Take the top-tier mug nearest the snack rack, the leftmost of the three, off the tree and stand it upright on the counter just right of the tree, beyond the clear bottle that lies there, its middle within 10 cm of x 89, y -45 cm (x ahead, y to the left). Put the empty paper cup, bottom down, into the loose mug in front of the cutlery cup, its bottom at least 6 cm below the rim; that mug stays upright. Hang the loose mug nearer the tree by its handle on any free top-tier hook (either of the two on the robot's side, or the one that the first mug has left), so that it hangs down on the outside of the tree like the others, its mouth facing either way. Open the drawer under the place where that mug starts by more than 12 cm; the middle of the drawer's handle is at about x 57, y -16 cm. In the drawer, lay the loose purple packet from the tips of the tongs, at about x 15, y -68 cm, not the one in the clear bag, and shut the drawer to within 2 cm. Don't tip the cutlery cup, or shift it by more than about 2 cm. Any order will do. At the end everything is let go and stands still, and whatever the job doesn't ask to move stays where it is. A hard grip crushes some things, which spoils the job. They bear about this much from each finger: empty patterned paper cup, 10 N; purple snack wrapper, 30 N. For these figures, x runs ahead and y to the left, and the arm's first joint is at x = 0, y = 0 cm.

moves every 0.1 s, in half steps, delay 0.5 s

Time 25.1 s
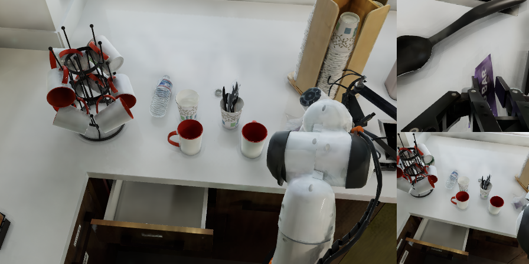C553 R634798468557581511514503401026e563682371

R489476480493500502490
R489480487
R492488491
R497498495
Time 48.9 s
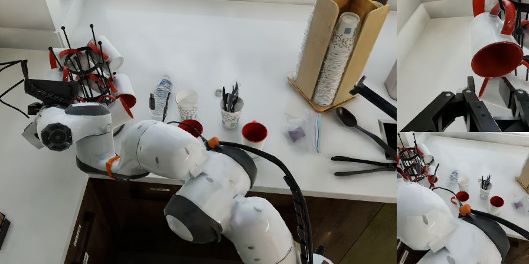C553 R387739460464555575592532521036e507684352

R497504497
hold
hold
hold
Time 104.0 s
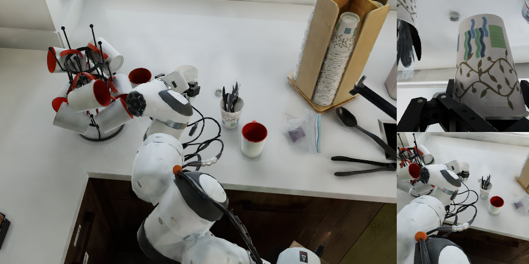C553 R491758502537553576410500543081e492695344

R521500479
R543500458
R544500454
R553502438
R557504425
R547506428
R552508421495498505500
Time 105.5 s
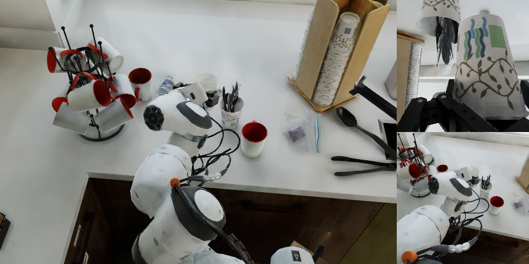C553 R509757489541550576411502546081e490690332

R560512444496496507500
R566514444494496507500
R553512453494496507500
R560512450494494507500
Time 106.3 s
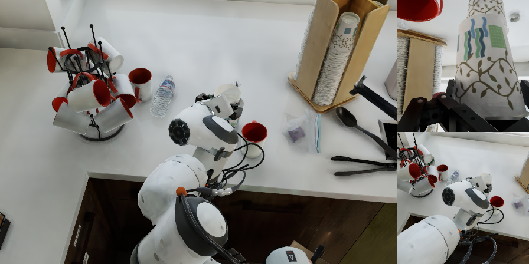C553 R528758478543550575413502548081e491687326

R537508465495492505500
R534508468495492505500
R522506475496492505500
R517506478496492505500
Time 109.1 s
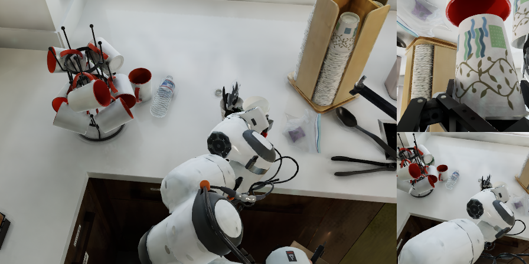C553 R547761468539553575411500546081e496681327

R506504500
R509512498
R509524498
R506536502
R503546503
R504554507
R508558509
R510562509
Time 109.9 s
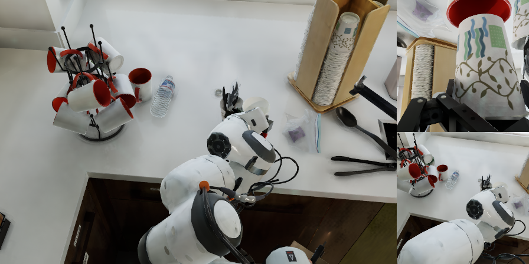C553 R548762468539553575411501546081e495682327

R512562510504504501500
R512560510503504503500
R509554511505504504500
R507546510505502504500
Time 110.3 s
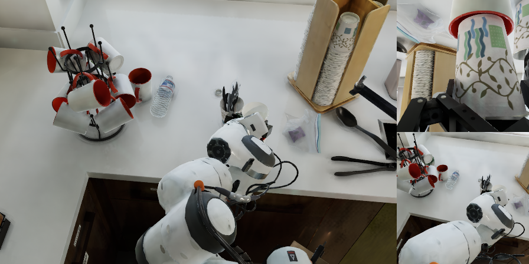C553 R548768467539554575411502545081e493686329

R507536512505502504500
R505530512
R505524512
R503520511
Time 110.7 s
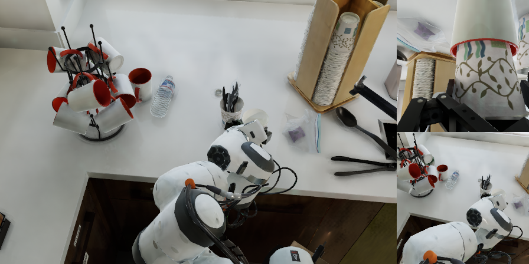C553 R549776466540554574411502546081e490691333

R502516513503502503507
R502514513503502505507
R502514513503502505506
R501514513503502505500
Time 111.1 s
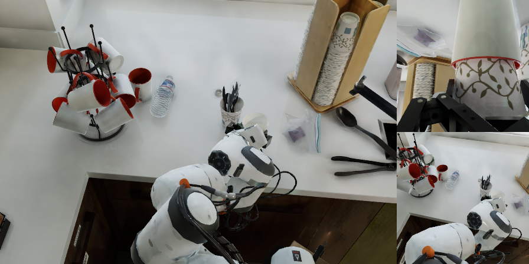C553 R549780466540553575411502545081e488695335

R501514513503502505500
R501512513
R491506493
R481500472
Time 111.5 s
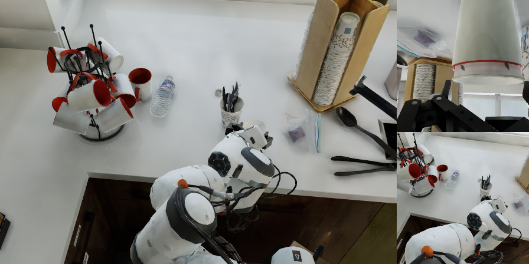C553 R549780466540553575411503545088e487696336

R472494453
R466492436
R466480422
R470468415
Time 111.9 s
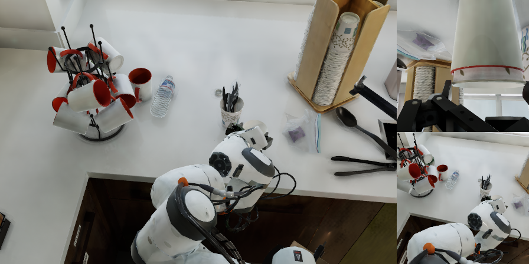C553 R550782467539553575411501546088e487697336

R472448407
R474436401496506499500
R472426394494506500500
R469424389491506502500
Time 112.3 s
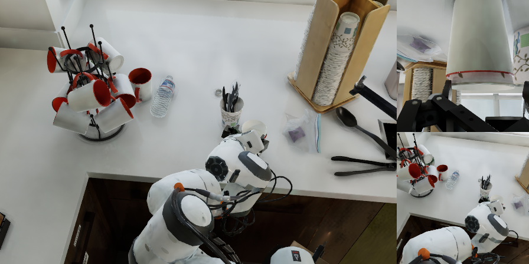C553 R544782463538553576410499545088e486697330

R482456410489504501500
R494490432487502502500
R511514455487502502500
R518518472487502501500
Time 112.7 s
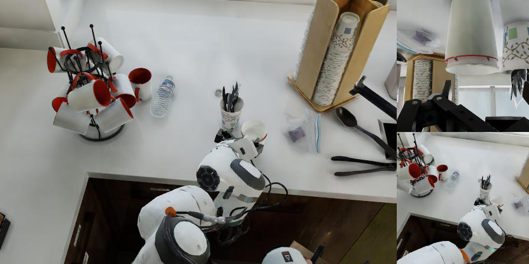C553 R538771454539549578411499545088e485694314

R518514480488502499500
R514514481488502499500
R507512483489500501500
R500510485493500502500
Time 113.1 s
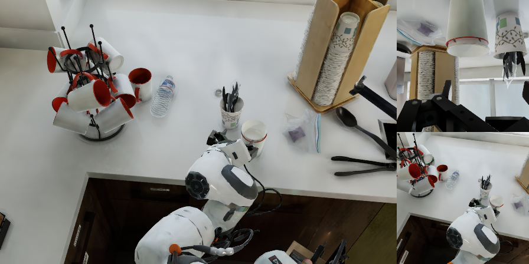C553 R534763445539549578411498546088e489689299

R496506491
R497502495
hold
R501496502
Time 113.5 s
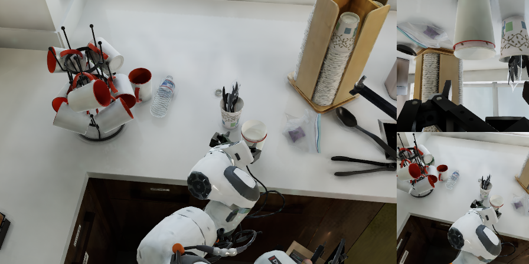C553 R537765444540551576412500547088e490687298

R501496502
R501496502
R501496502
R501496502
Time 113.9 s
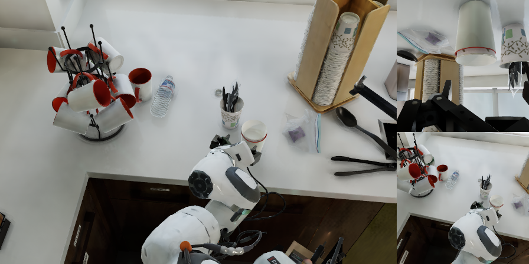C553 R536766442539554575411500546088e492685298

R501496502
R501496502
R501496502
hold
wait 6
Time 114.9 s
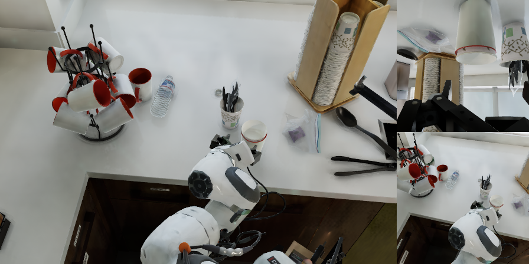C553 R536765442540553575411500546088e492685298

hold
hold
hold
hold
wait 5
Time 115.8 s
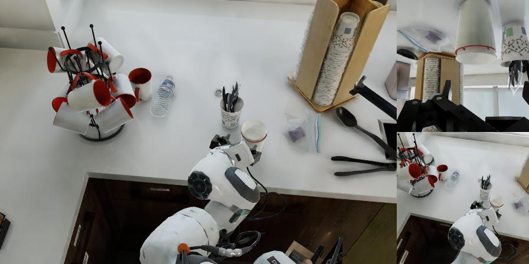C553 R536765442540553575412500547088e492686298

done
